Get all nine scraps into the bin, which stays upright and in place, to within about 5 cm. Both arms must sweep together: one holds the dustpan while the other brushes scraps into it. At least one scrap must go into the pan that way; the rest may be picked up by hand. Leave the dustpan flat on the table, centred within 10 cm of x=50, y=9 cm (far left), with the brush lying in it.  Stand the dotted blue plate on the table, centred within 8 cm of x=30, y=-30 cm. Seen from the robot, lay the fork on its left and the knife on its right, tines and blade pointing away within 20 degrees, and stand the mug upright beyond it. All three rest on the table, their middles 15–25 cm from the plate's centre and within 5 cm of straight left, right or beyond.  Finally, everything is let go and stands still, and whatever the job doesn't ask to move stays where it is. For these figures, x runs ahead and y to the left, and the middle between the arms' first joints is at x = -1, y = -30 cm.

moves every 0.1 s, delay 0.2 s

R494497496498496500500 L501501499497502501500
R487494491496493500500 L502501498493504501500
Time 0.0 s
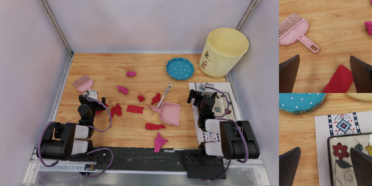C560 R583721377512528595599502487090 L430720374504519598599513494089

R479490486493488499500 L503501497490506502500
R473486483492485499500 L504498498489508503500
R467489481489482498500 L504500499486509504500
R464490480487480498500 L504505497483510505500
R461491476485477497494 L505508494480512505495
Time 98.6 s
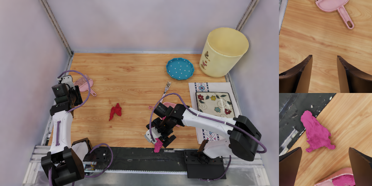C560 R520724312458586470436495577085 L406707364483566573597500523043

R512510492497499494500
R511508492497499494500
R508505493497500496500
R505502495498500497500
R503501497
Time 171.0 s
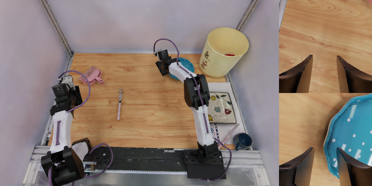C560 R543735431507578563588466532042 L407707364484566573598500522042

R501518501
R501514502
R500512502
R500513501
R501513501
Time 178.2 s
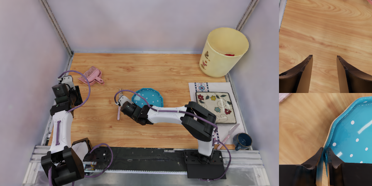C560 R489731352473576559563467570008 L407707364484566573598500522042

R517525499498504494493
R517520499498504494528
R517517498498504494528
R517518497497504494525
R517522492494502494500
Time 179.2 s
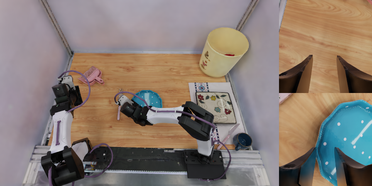C560 R489732355475571565566463566035 L407707364484566573598500522042

R515523489492500494500
R511517492494500495500
R504508497497501499500
hold
R497498501
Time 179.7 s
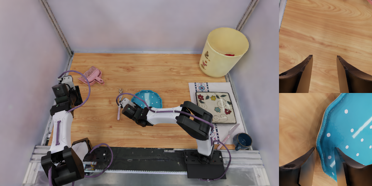C560 R493738352480578560563464568035 L407707364484566573598500522042

R497498501
R497498501
R497498501
R497498501
R497498501
R497498501
R497498501
R498498501
R498485501
R498471501
R504451498
R509431497500500502500
R532429493500504507500
R556439488498507510500
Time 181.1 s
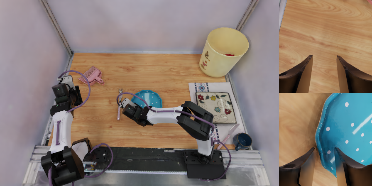C560 R496736350483580557563464569035 L407707364484566573598500522042

R580460481496511510500
R592478477494513508500
R590485477494516509500
R587487478494519509500
R588488480494523510500
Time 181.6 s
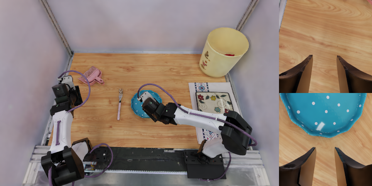C560 R521718345481580557575474561035 L407707364484566573598500522042

R589490481494527510500
R591495483495532510500
R592499483495536509500
R588502485496539509500
R584502488496540509500
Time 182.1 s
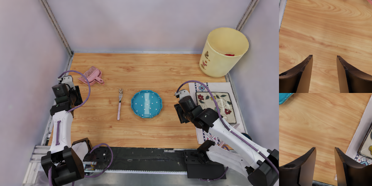C560 R557713339491580560596490528035 L407707364484566573598500522042

R578504488497539508505
R575503488499537508505
R572502483503537508500
R572501479505537507500
R568502475507535506500
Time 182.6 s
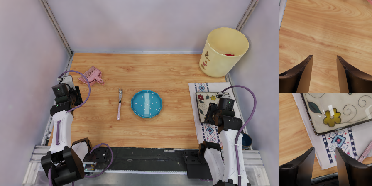C560 R594713333521582554592503460039 L407707364484566573598500522042

R564501475508532505500
R557499478509526502500
R551497481509521499500
R543494488508514497500
R539491492507511495500
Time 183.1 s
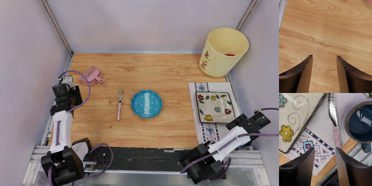C560 R618717318537585538553515416039 L407707364484566573598500522042

R529489500505504493500
R522487504504500492500
R517484508503497490500
R515483508503496490500
R515484507503497491500
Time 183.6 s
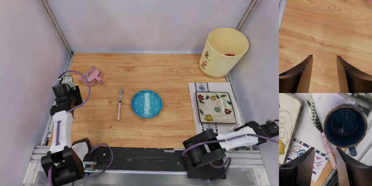C560 R625720313538586535537520409039 L407707364484566573598500522042

R514484507503497491500
R513486506502497492500
R510489504502497493500
R505494502501498496500
R501498501
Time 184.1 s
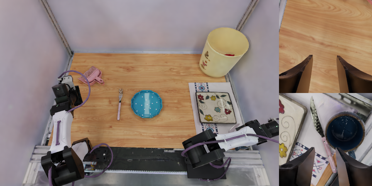C560 R628717314542583537539520410039 L407707364484566573598500522042

hold
hold
hold
R504511504500500499500
R510521508502499497500
R515532511503499495500
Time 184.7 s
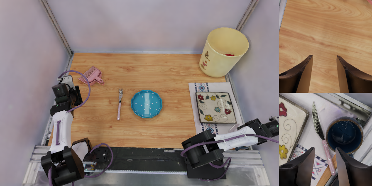C560 R630716314545581539542519411039 L407707364484566573598500522042

R515541512503500495500
R510537510502500496500
R508527508502500496500
R505518504502501497500
R503514502502502497500
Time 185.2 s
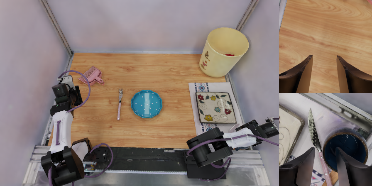C560 R634726317547578541544519412039 L407707364484566573598500522042

R499517501
R495520500
R495517499500502503500
R494514499500502503500
R494511499500502503500
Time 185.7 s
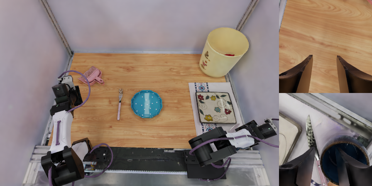C560 R636728318551575542545518413039 L407707364484566573598500522042

R493511499500502503500
R492511499499502504461
R492511498499502504461
R492511498499501504474
R494509496498501503494
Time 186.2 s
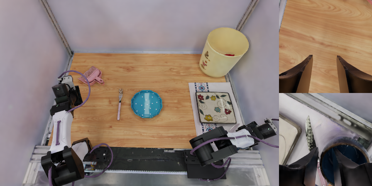C560 R637729319552574543545519413017 L407707364484566573598500522042

R494509496498501503494
R494509496498501503494
R494509496498501503494
R494509496498501503494
R494508496498501503494
R494508496498501503494
R494508496498501503494
R494508496498501503494
R494508496498500503494
R494508497498500503494
R494508497498500503494
R494508497498500502494
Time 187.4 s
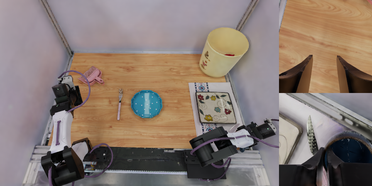C560 R636729319552574543544520413007 L407707364484566573598500522042

R494508496498500502494
R494508496498500503494
R494508497498500503494
R495507497498500503494
R495506497
R495506497498500502494
R495505497
R495505497
R495506497498500503494
R495507497498500503494
R495507497498500503494
R495505497
R496505497
R496505497
R495496497
R495487497
R494471497
R492457496498500503494
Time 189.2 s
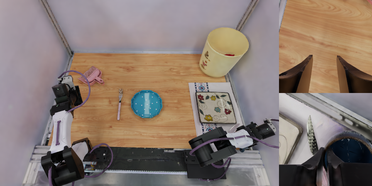C560 R636729319552574543545520413007 L407707364484566573598500522042

R482447508499492501494
R476439522502483496494
R460450538503471494494
R445465546503463495494
R437476551504459496494
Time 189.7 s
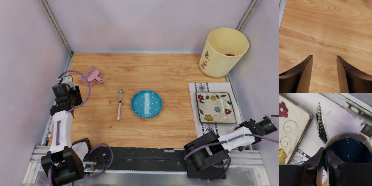C560 R628721320543579543550519415007 L407707364484566573598500522042

R436479552504459497494
R438479553506462496494
R440479554507465496494
R442477557508468496494
R446474562510471497494
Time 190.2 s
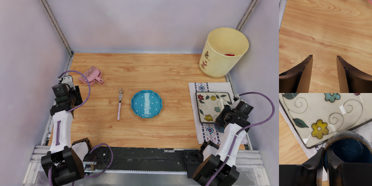C560 R603718336516580558584519450007 L407707364484566573598500522042

R447470569513474497494
R445465576516476498494
R442465578518478499494
R439463580519479501494
R436464580518482502494
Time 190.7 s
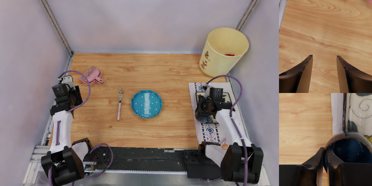C560 R574722351486585550598519495007 L407707364484566573598500522042

R434465580517483503494
R431465580517486503494
R429466579516487504494
R428467577515489505494
R427467575515490505494
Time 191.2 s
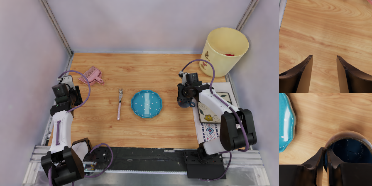C560 R550723372473584547596519522007 L407707364484566573598500522042

R427468574514491506494
R427467572513492506494
R429468568512493506494
R434469561510494505494
R442471551509495505494
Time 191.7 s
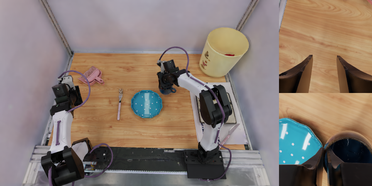C560 R527724392466582545591518536007 L407707364484566573598500522042

R448471545508496504494
R458471538507497504494
R464471534507498504494
R474481527507499504494
R481492521507500504494
